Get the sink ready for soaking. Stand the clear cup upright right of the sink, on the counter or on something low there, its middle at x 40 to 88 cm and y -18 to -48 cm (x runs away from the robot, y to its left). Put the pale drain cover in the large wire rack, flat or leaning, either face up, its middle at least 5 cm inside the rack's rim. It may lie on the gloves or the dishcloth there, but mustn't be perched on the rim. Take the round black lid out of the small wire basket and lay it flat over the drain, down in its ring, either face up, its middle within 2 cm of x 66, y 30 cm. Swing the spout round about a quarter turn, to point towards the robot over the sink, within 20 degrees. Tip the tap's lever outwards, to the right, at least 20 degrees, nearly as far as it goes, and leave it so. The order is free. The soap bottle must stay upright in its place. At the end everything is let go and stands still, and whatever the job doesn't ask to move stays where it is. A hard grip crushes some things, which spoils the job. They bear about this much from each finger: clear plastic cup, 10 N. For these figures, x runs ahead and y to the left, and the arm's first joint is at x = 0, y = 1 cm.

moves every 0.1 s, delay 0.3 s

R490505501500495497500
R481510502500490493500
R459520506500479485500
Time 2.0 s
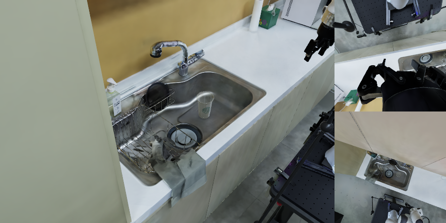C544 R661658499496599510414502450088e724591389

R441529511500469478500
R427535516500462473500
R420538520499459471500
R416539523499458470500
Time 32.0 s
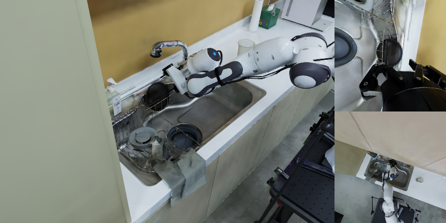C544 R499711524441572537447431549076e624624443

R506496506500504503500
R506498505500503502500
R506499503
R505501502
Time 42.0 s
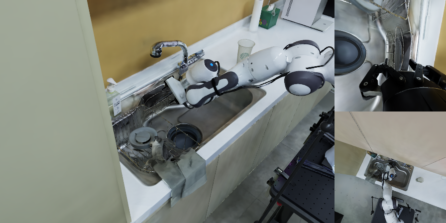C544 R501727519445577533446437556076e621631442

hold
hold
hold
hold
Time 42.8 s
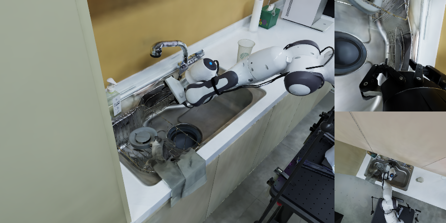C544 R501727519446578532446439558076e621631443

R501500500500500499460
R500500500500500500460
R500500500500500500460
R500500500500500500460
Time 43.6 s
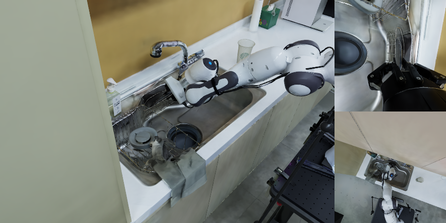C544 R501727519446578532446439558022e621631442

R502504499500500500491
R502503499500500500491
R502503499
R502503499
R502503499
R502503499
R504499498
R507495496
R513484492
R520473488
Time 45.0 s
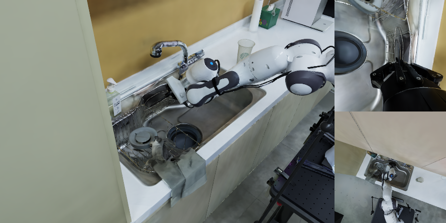C544 R503724518446577534447438557009e623626440

R546454473500477493491
R544468476501468492491
R541482478502460492491
R539492480503455491491
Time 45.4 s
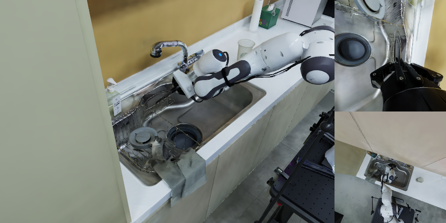C544 R512711511446579530440440553009e630612440

R534497483505453495491
R529500484505452497491
R523507484503453502491
R519513484501454505491
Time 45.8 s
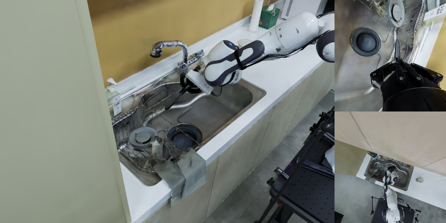C544 R522712505447584509419446523009e641603449

R513525486497456511491
R508536489494457516491
R501546492491459520491
R495551496489461523491
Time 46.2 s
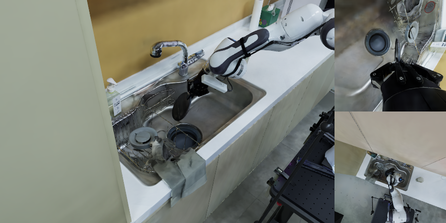C544 R531719499449584484417446483009e647604461

R489542501490470522491
R485531505491477519491
R482513508495486514491
R482499509498492510491
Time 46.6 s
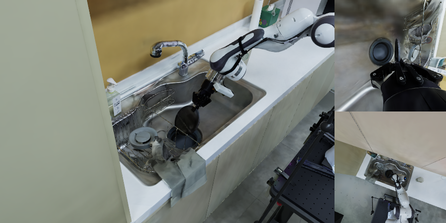C544 R536735493450573453438432461009e649614475

R484490509501496507491
R488486508501497505491
R492487508502497504491
R495489509502497503491
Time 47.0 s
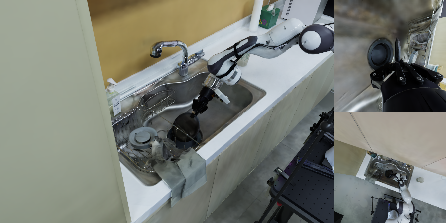C544 R534742493448565445448425459009e648625483

R497492508501498502491
R500496505
R502500503
R502502501
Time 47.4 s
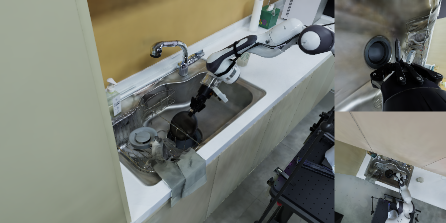C544 R532739494447564444451424458009e648626483

R502502500
hold
hold
hold
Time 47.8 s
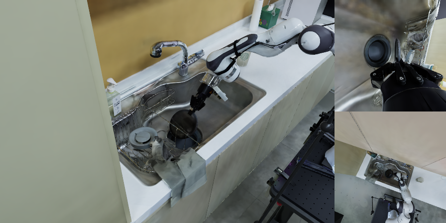C544 R532739495447564444452423457009e648626483

R499505498
R498508497
R495518495
R491526493
R490530494501501501491
R489532497
R490525500502502501491
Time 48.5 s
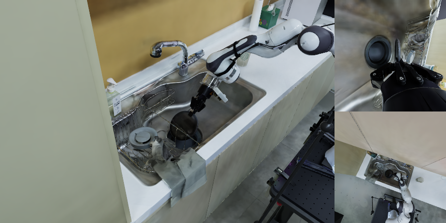C544 R532742493448564443452423458009e647628483

R491518503502502501491
R490507503502502501537
R489500503502502501537
R490499502503502500536
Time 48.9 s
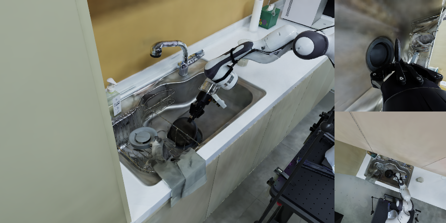C544 R532750491448563442452423458009e645633484

R491500501503502499527
R497511504505502496518
R502520508506503494509
R506527510508503492500
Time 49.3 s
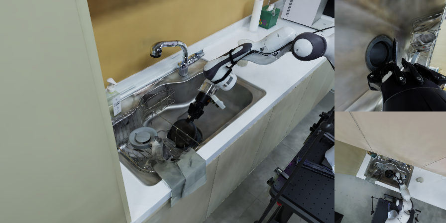C544 R530750491448563443453423457037e644634484

R506531511508503491500
R505532510508503491500
R503531510508503491500
R501528509507504492500
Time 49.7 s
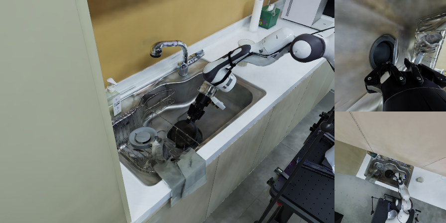C544 R532756493452569446450428452046e642635483

R499526508506504493500
R498521507505504494500
R497517507504504496500
R496511506503504497500
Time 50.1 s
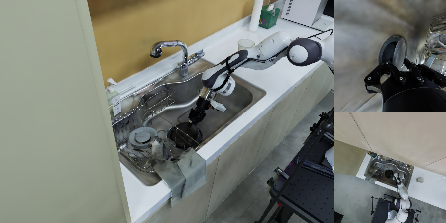C544 R535764494457576451445435448046e640637481

R495507505502504498500
R499500508502504498500
R503494511502504498500
R510485517502503498500
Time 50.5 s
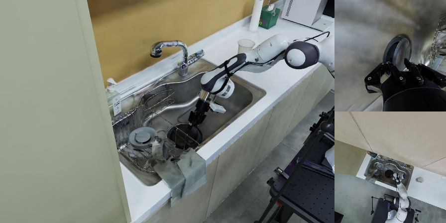C544 R535767495458577452443437447046e638639480

R517476520501503498500
R525462525501503498500
R534452525500502498500
R536451521499502498500
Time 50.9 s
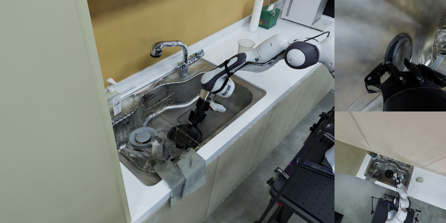C544 R536766499458578454443438446046e640637481

R535455515
R528470506
R520483498
R513493493
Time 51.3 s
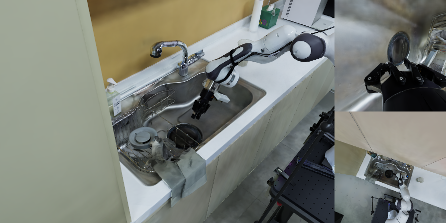C544 R542753508456578455443437447046e644630482

R510498491
R508499493
R507498495
R505496497
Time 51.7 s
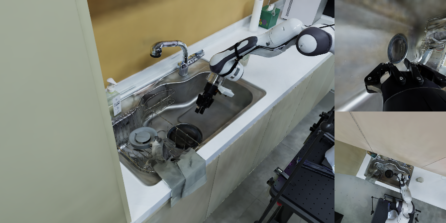C544 R545750509457578454442437448046e647625482

R503496499
R502497501
hold
R500502502
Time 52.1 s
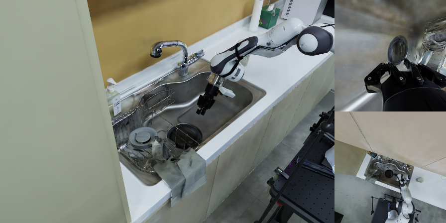C544 R547749507458578453442438448046e647624482

R500503502
R499502501
R499502501
R498501501
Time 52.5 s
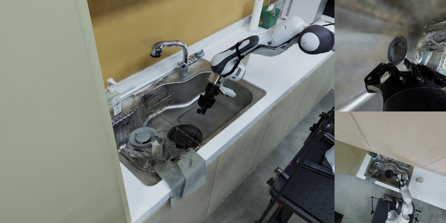C544 R548749507458579455441438447046e648623481

R498501501
R498501501
R498501501
R498501501
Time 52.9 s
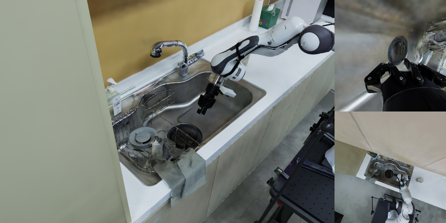C544 R548749508458579455441439448046e648623481

R498492503503501499460
R498483505506502499460
R499459510512505497460
R502438512517508495467
R506422513521510494476
R510413511523510493485
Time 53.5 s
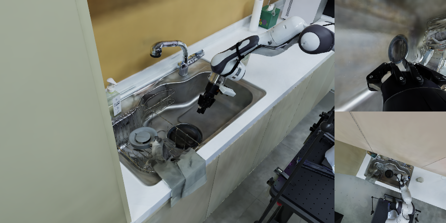C544 R546747510457581459439441447024e648619479

R513416515523512493495
R516422520524513493500
R516435530524514494500
R514444538525515495500
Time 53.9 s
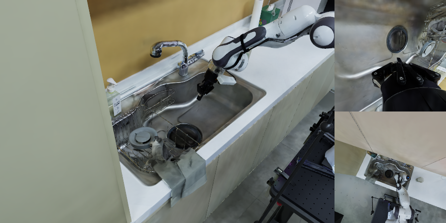C544 R544724517459590484431457442000e650606468

R511455549525516496500
R508463556526517497500
R505468562527518498500
R502470566527518499500
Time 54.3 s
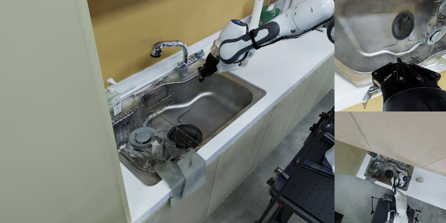C544 R546704530464592515420477444000e652596455

R498474567526517499500
R494478569524515499500
R493491564518510498500
R494503560513506498500
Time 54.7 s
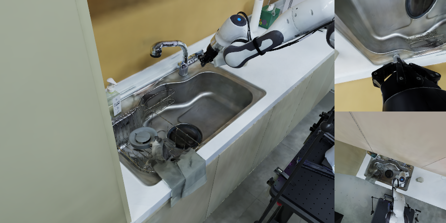C544 R548694546470585543411491455000e649596450

R495510548508503499500
R496511539505501499500
R496508526
R495504516
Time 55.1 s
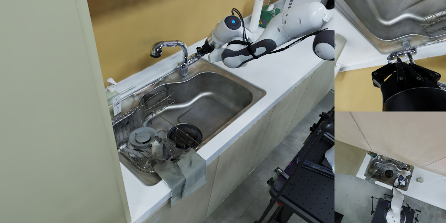C544 R549690564477577560406499465000e641602449

R494502508
R494501505
R495502504
R496503504
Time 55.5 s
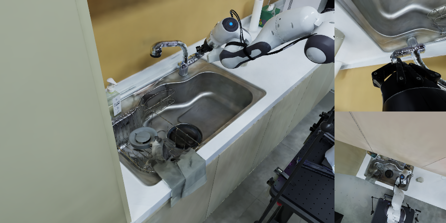C544 R549692569478575562406500466000e639606452

R498503504
R499502502
R500501501
hold
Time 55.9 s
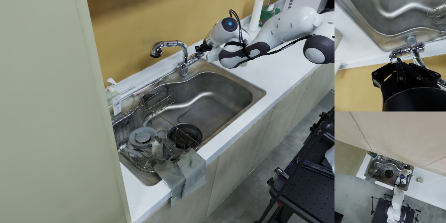C544 R548692570477575562406500465000e638607452

hold
R501500498
R501500498
R502500498
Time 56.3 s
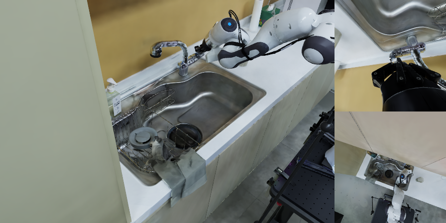C544 R548692571477575562406500465000e638608453

R502500499
R501500499
hold
hold
hold
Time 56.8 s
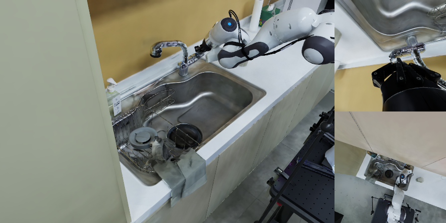C544 R548693571477575562406500465000e638608453

R502501503
R503504507
R505507514
R506511520
R506512524
R504512525
R502512523
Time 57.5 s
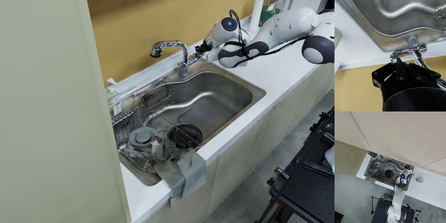C544 R550694573478576561406501465000e638608454

R500512522
R499511520
R499511519
R498510517
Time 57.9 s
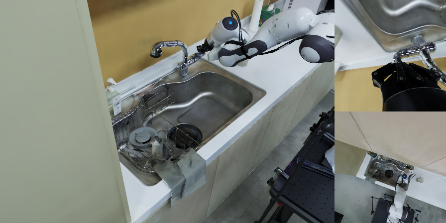C544 R552696578478576561406501465000e638610458

R498508515
R497506512
R497504509
R497503507
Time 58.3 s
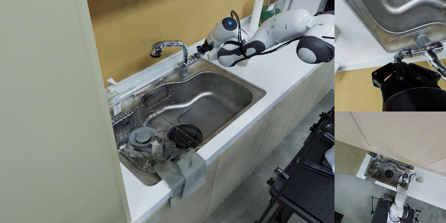C544 R552699581478577561406501465000e638613461

R497503506
R498503506
R498503506
R498502505
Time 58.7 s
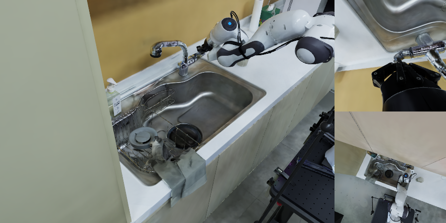C544 R552699582478576561406501465000e638614462

R499501503
hold
hold
hold
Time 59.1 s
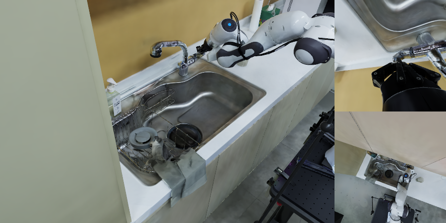C544 R551700583477575562406500465000e637615462

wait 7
R501494494
R500490487
R498478471
R496468454
R487453439499495500500
R482444430498490499500
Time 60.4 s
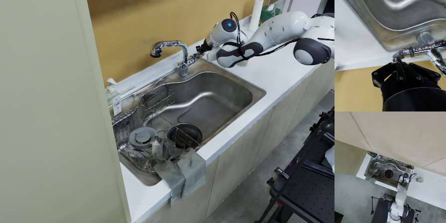C544 R551698583477575562407501464000e637613460

R479436429497484498500
R480432431497480497500
R477432433497478497500
R474433434497477496500
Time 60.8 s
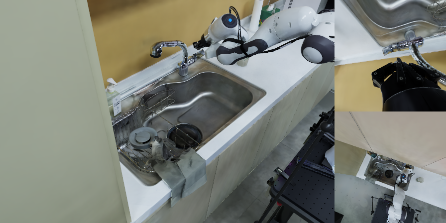C544 R543685572471573562409500458000e640607454

R467442439497479496500
R459450445497482496500
R444464458498487497500
R431476468498492497500
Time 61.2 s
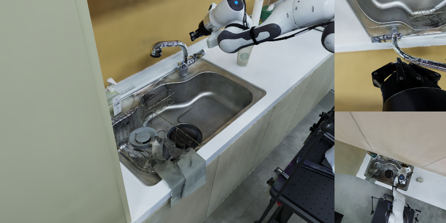C544 R533663555459573554420500440000e648597450

R430495484498496498500
R430511497
R442527510
R452537519
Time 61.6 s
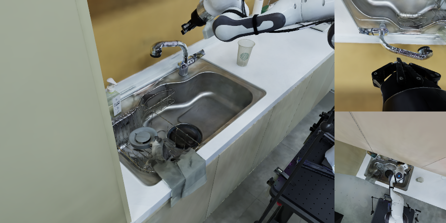C544 R519648543453574547429500430000e648597449

R464534519
R472526515
R480514506
R486505498
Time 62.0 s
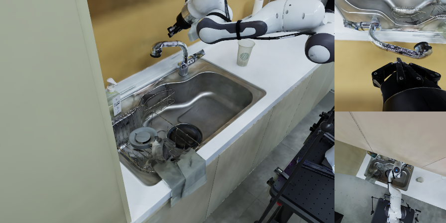C544 R504655545453575546430500429000e637610454

R490500493
R493499490
R494500490
R495502490
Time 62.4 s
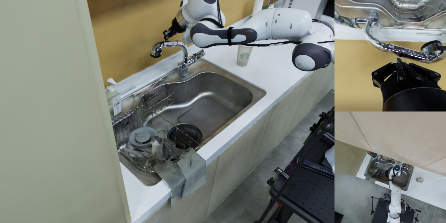C544 R500660550453574547429500429000e632619458

R496503492
R497503495
R498502497
hold
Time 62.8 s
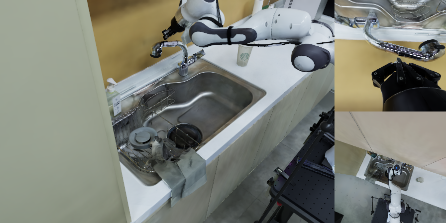C544 R499659548453575546430500429000e631620458

hold
hold
hold
hold
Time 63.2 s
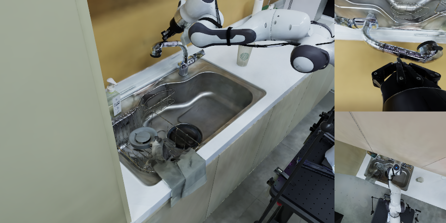C544 R498660547453575546430500429000e631621458

hold
hold
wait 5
R502502498500499500500
R504503496
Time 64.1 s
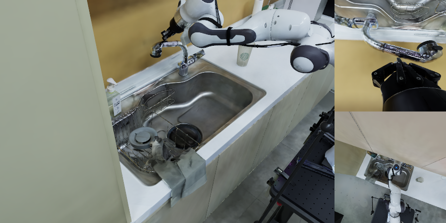C544 R498660547453575546430500429000e631621458

R510506489501493499500
R515508482501488499500
R526506472501476499500
R536505463500467498500
R548506459500460496500
R556506457501458495500
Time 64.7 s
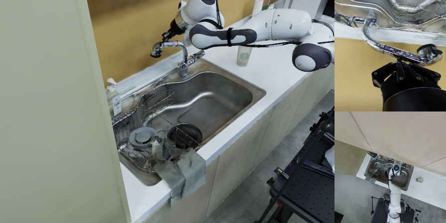C544 R499661546451575544435502424000e633618458

R560506458502456495500
R562507460503456495500
R563509466504456495500
R564510473504456494500
